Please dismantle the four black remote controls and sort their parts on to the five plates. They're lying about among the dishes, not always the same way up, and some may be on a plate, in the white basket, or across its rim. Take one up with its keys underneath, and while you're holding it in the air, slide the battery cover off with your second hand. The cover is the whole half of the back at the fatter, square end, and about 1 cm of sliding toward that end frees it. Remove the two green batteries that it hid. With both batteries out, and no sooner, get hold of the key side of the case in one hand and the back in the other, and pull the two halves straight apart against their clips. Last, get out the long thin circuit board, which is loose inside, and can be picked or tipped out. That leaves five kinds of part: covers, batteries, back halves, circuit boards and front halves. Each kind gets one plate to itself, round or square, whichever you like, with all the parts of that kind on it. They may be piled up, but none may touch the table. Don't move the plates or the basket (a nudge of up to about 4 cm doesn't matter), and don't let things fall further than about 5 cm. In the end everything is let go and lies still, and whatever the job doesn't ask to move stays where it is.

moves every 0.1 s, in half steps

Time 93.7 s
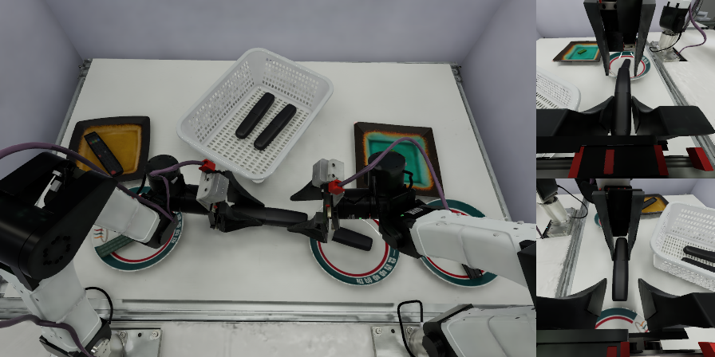C562 R514655310404525510511501599061 L500657310599505491491501400034

R503520492499504507500
R503514492501504506500
R501506496
R501502496
R502506494
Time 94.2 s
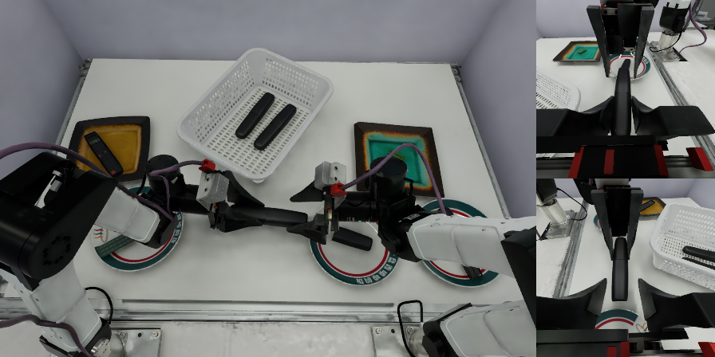C562 R514656310403522512512501599061 L500657310599505491491501400034

R503508492
R505510491
R503510492
R502508494
hold
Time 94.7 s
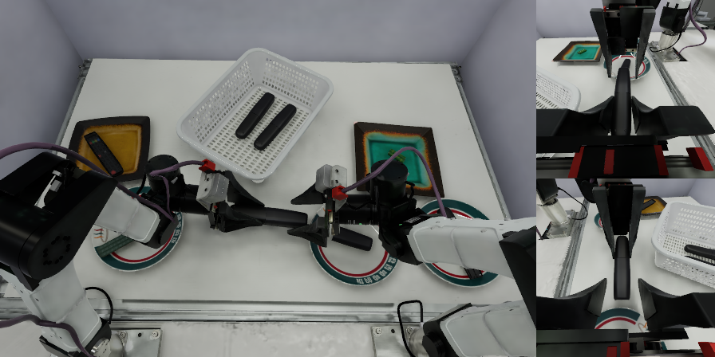C562 R515657309403522512512502599061 L500657310599505491491501400034

hold
hold
hold
R499500502498500499460
R500500503498500499460
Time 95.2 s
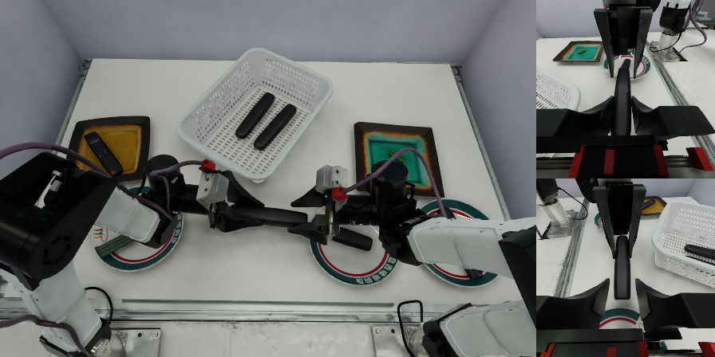C562 R515657309403522512513501599041 L500657310599505491491500400034

R500500503498500499460
R499500502500500500469
R499500502500500500469
R499500502500500500469
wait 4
L500498500500500500522
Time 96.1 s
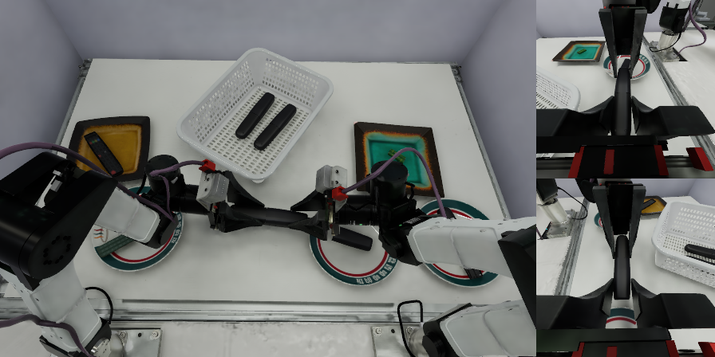C562 R515657309403522512513502599032 L500657310599506491491500400034

L500498500500500500522
L500498500500500500521
R500494503
R499490504
R499490504
R498490503
R499490504 L498508499498502503500
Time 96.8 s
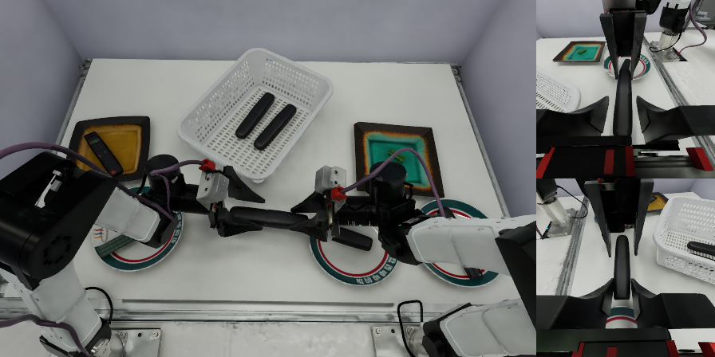C562 R515658308403523512513503599032 L500657311599505491491500400055

R498490503 L498516499498502506500
R499492504 L498516499498502506500
R498492503 L498518499499504507500
R499492504 L498518499501504506500
R498492503 L500516500502504507500
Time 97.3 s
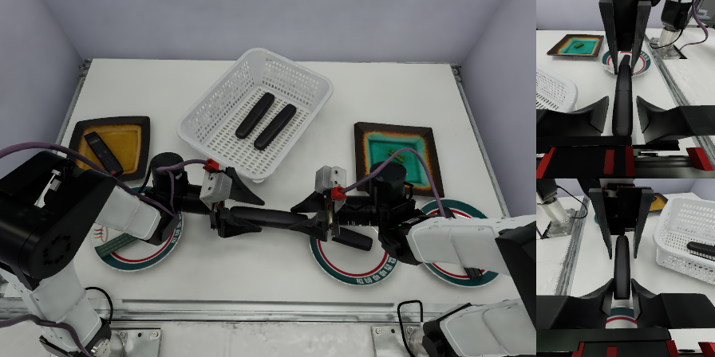C562 R515658308403523512513503599032 L500660311599509490490497401055

R500492503 L498516499502506507500
R499494502 L498518499501506508500
R499494502 L500516497501506506500
L498510496502506504500
L498504493
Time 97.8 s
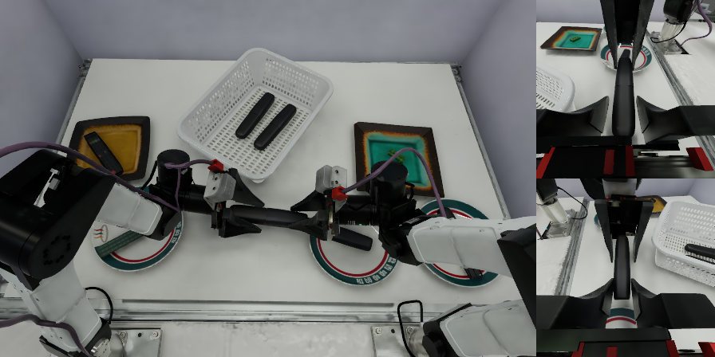C562 R515657309403522512513502599032 L500663311599513489489495401055

L499500494
L499496494
L501494496
L500494497
L500492497
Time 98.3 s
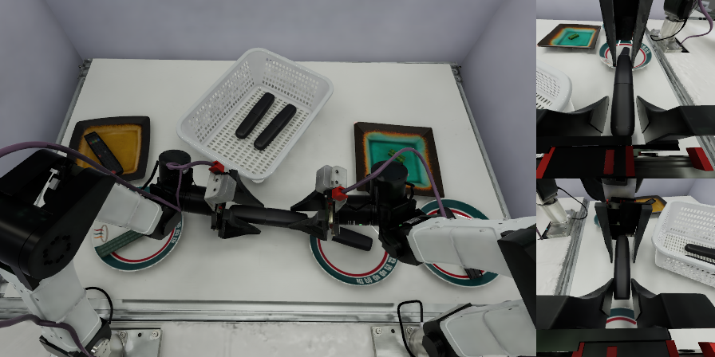C562 R515657309403522512513502599032 L500664311598514488489495401055

L500492497
L501492498
L501494498
hold
hold
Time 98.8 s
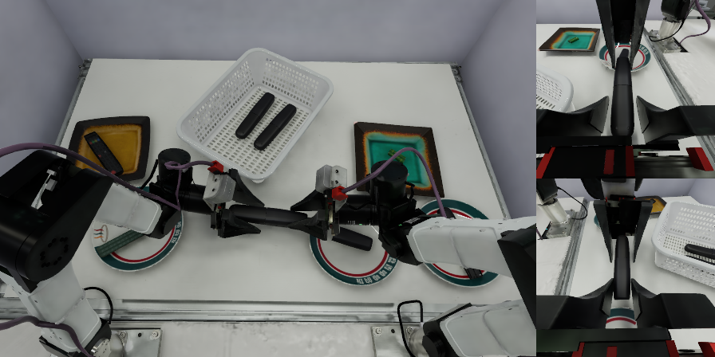C562 R515657309403522512513502599032 L500663311598513487487497401055

hold
L501502498500498500460
L500502500500498500460
L500502500500498500460
L499502502500498500465
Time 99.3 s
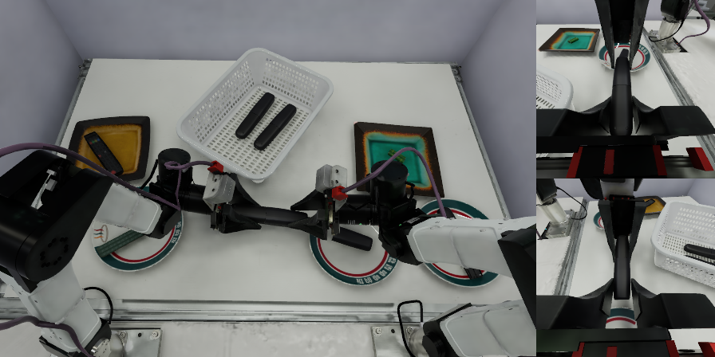C562 R515657309403522512513501599032 L500663311598513487487497401035

L500502500500498500465
L500502500500498500465
R511510496497502498490
R520518490495504496490
R535528484493508492490 L498504499
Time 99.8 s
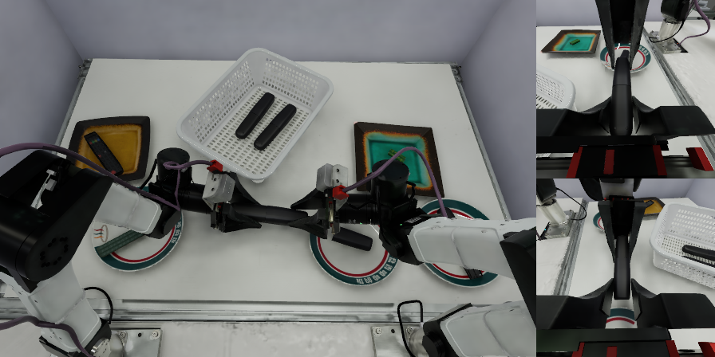C562 R515656309403522513513500599032 L500662311598512487487499401035

R549538477490512490490 L497506498
R564546471486516486490 L497508498
R569554470484518485490 L492512497493498502490
R571560475481520482490 L486514502492496504490
R570566476478522483490 L479516507488494506490
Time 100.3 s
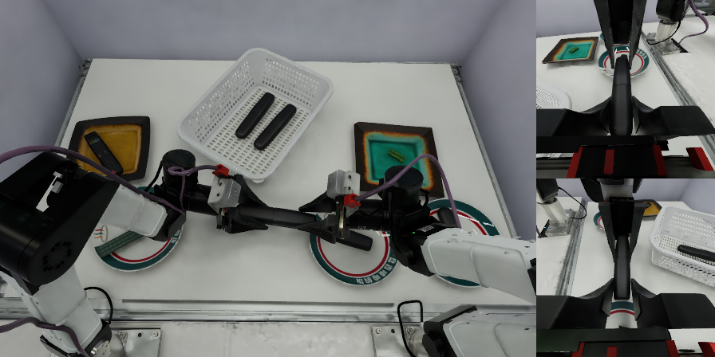C562 R519654307404521516515496599032 L504660309598511484484504401035

R570572476475522480490 L474520507485492506490
R569574478472522481490 L470522509484492508490
R554568474475518480490 L480516502489496504490
R539564467478512483490 L499508492493504502490
R534560463478508485490 L506502489
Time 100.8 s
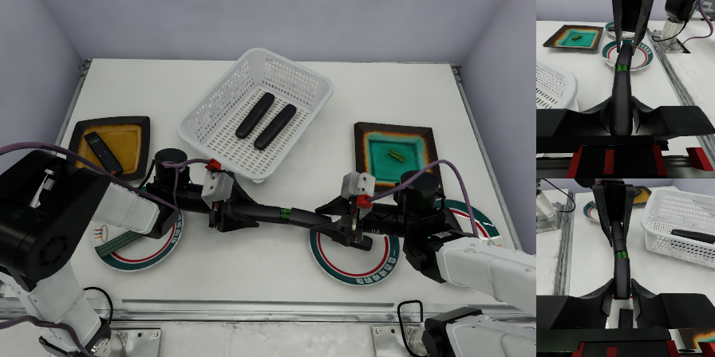C562 R527657307407527525525499597032 L498663312599514490490495401035

R533558465480508487490 L507498491503506500490
R528554468481506488490 L508496493504506498490
R522552469481504488490 L508492496505504497490
R518550471483504489490 L507492498505504497490
R517550472482504491490 L506492499505504497490
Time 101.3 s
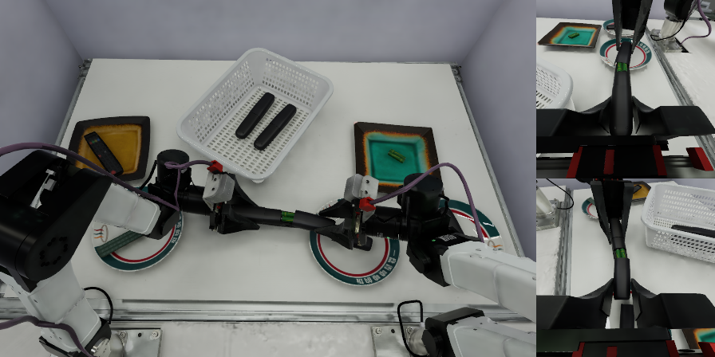C562 R529658306408528526527500596032 L499664311598514489490494401035

R518550474482504491490 L504492501505502497490
R518548474482504491490 L504492501505502497490
R515546474482504491490 L503492502
R512540479483504492490 L502492504
R508530483487502494490 L499494504
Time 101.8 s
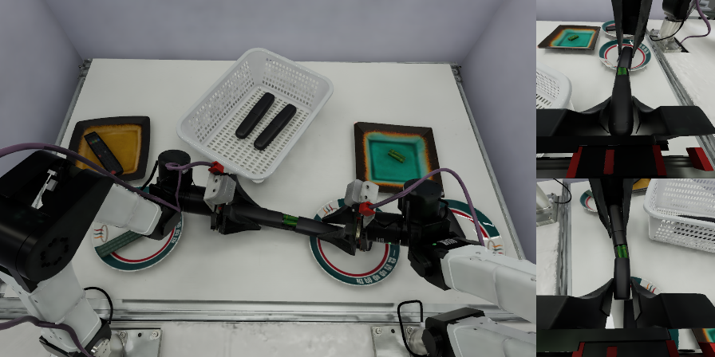C562 R531662304409532526529503596032 L499663310598514488488496401035

R503518490492500497490 L499496504
R501508493 L499498504
R498500496 L499500504
R496494499 L498502506
R494494501 L498504506
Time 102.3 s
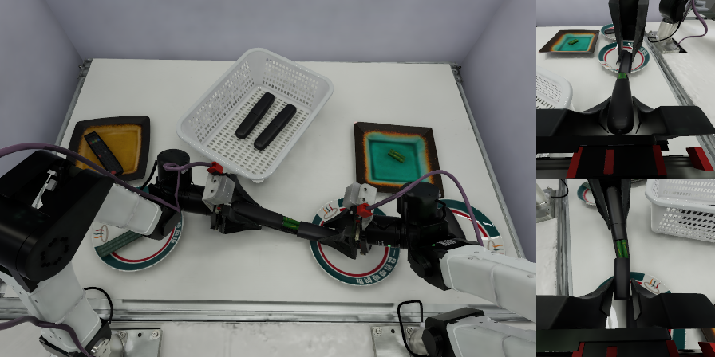C562 R532665303410535526530506595032 L500662310598512486486498401035

R494492501 L498506506
R496492502 L496506505
R496490502 L496506505
R496490502 L498506503
R496490502 L499504502
R496490502 L499504502
R498490503 L499504502
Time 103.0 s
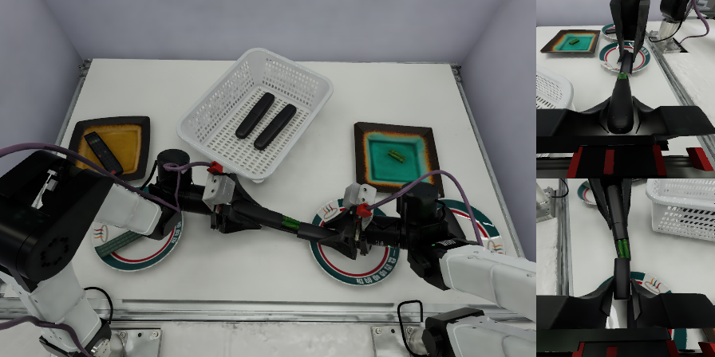C562 R532665303410535525530507595032 L500662311598512487487499401035

R498490503 L500504500
R496492505
R496492502
R496492502
R498494503
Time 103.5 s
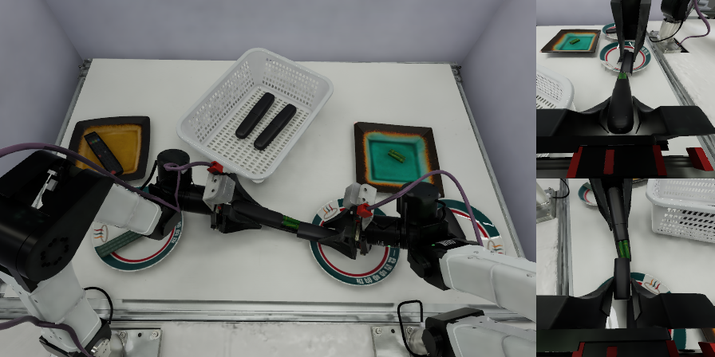C562 R531664303410535525529506596032 L500662311598513488488498401035

R498494503
R499496502
hold
hold
R521490512501502498490
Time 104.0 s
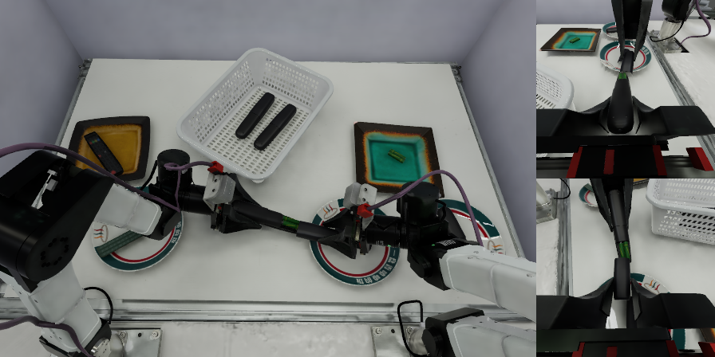C562 R531664303409534525529506596032 L500663311598513488488498401035

R541482522501504496490
R565484531504504495490
R577490541506502492490
R564502525503498492490
R564508515501496496490
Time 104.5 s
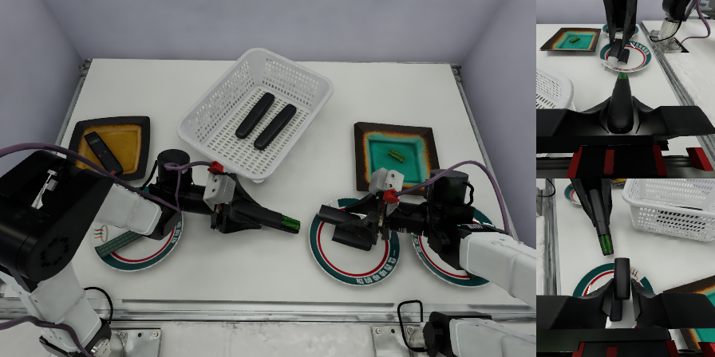C562 R544661310412535532535501594032 L500663311598513488488498401035

R559510509500494497490
R554506509
R543512506502496501490
R530518498500494503490
R527524498
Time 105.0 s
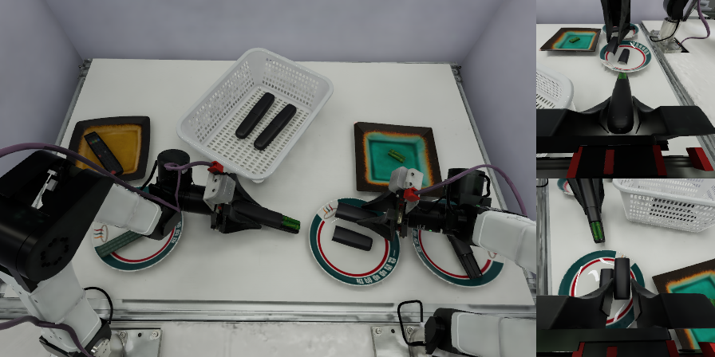C562 R553664313412535533535499594032 L500663311598513488488498401035

R520516503
R512512504
R504512501
R501516498
R501518498
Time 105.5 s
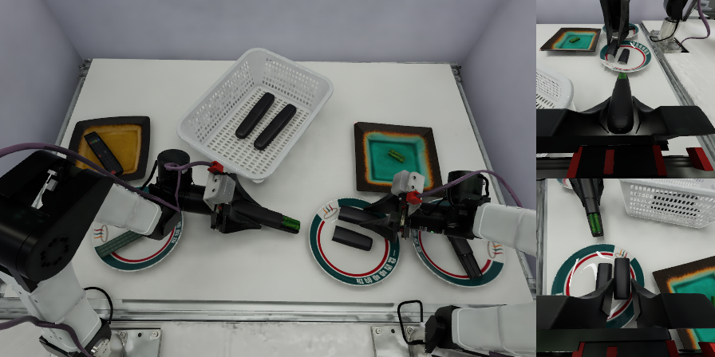C562 R555667313412535532534499594032 L500663311598513488488497401035

R502518501
R502520501
R501516498
R501512496
R501508493
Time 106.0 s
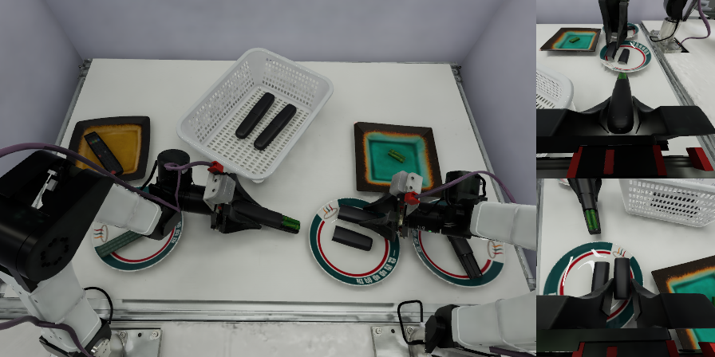C562 R555669314412535532534498594032 L500663311598513488488497401035

R499508492
R500508490
R499508489
R499508489
R497506490
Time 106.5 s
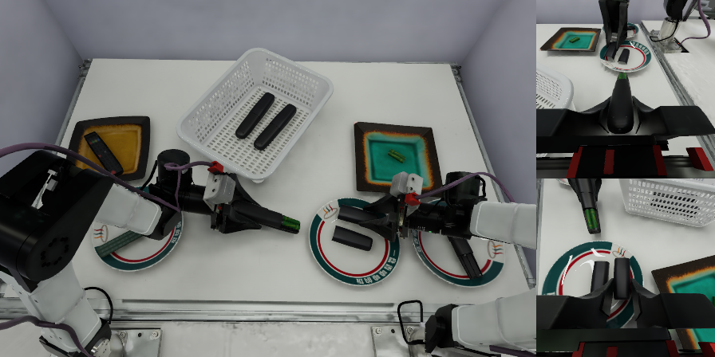C562 R556669314412534532533498594032 L500663311598513488488497401035

R497504490
R498502493
R499502494
hold
hold
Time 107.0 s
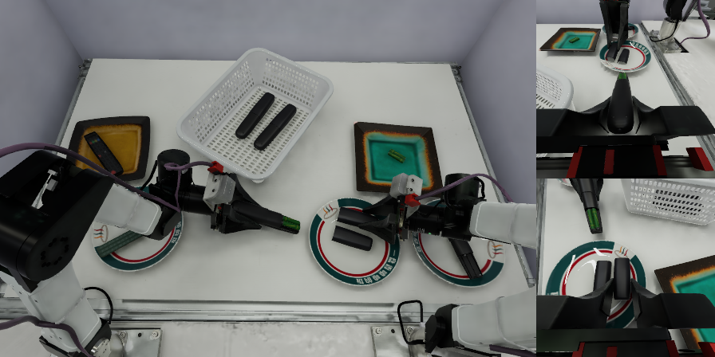C562 R555670313411534531533500594032 L500663311598513488488497401035

hold
hold
R499500502503502500514 L500494500
R499500502503502500512 L500490500501498496490
R499470502503500500511 L500484500502498494490
R501434506 L500478500505496491490
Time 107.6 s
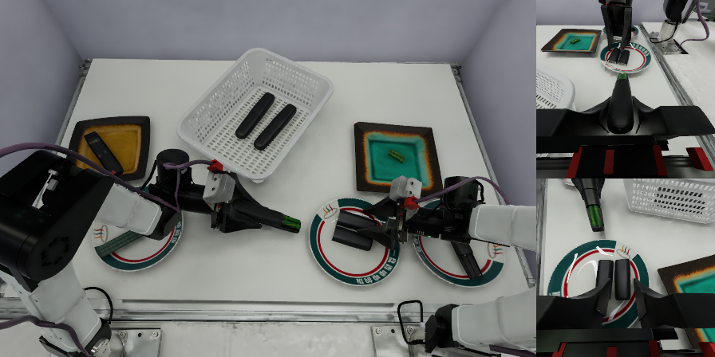C562 R555670312411534531533501594044 L500662311599512488488497401035

R501434508 L500484497503498492490
R484440488506494505517 L499488494502498494490
R464460459503486510517 L498490493501496496490
R448468436499480514513 L498488493502496494490
R431472438500478516500 L498486493502496494490
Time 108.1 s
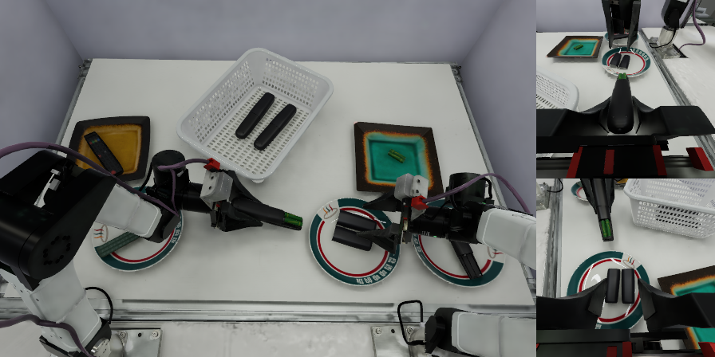C562 R551661308409530528529499596060 L500659311599508489489499401035

R420474450502478517500 L498482496503494492490
R423480472503482515500 L498488496502494494490
R430478498504486514500 L497494495501496496490
R440474521509492512500 L497498498
R440472531509492512500 L497500498
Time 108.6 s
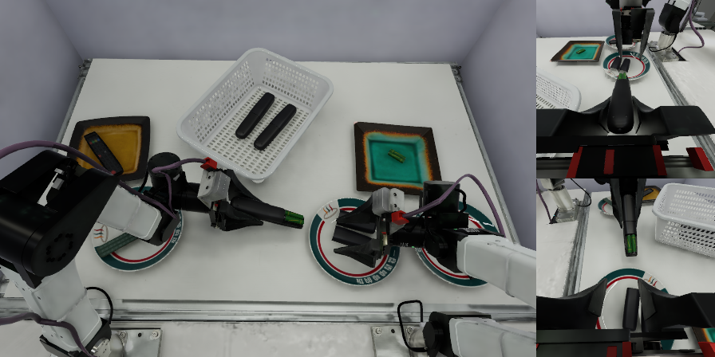C562 R537660300403522514515502599060 L500657311599505489489500401035

R434476535507494511500
R431478540507494511500 L497502498
R427480547508498509500 L497502498
R432482554512502507500
R437478560513506506500
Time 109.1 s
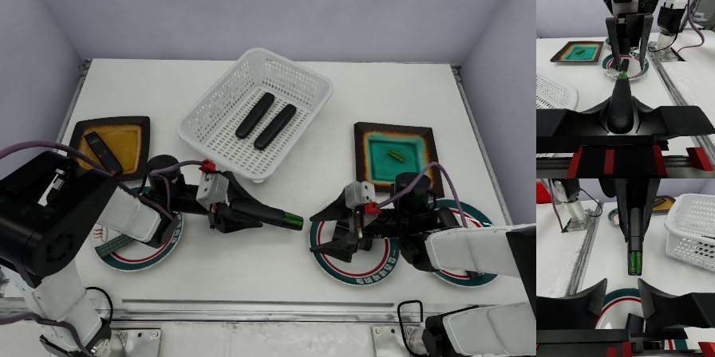C562 R524661301401516503504507600060 L500657310599505489489500401035

R456472559516510505500 L501500506
R463474560519512505500 L501500506
R465482551518510504500
R463490544518508504500
R465488541516506502500 L504500495
